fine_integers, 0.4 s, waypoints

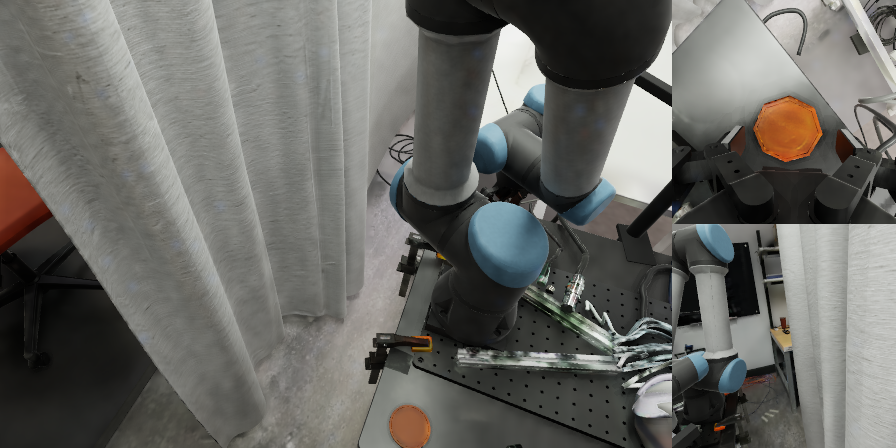R -10 -261 29, -1 1 -100, -67 -75 0, 81. Camera 96 429 734, 24 -58 -78, -92 -38 0
-1017,-26058,2858,-29328,11190,164,8078

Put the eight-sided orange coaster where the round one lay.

-847,-25896,1644,-29276,11162,241,8053
